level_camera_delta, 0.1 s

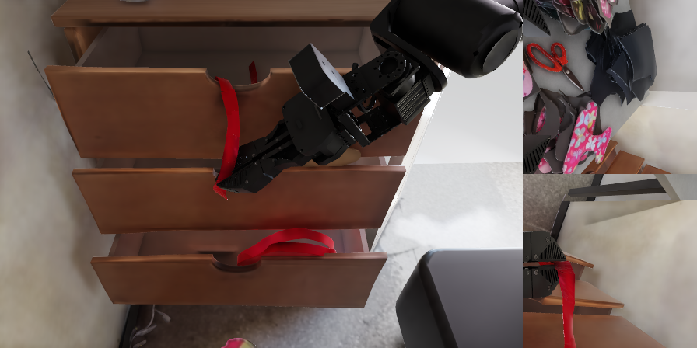R -43 388 369, -78 62 -6, -27 -26 93, 4. L 148 210 -215, -73 59 34, 42 0 91, 108. Camera 409, 1 71 70, 100 -1 0

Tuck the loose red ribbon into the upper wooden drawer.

R500480500499501502496
